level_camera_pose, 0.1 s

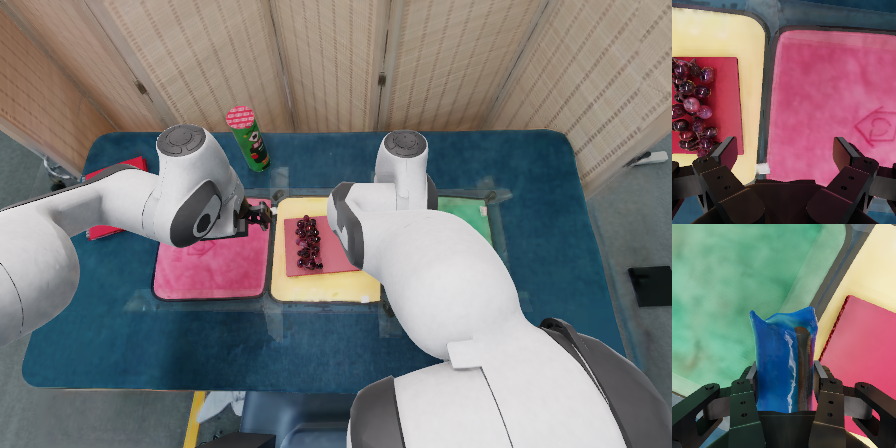R 94 813 357, 0 100 -1, -89 0 -45, 42. L -238 743 324, 1 100 0, -100 1 -9, 85. Camera 881, -4 91 41, 100 4 0
R524703339500600499411500455042 L440686331501600500400501491085

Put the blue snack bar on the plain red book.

R517703338500600499407500463042 L441686331501600500400501491085
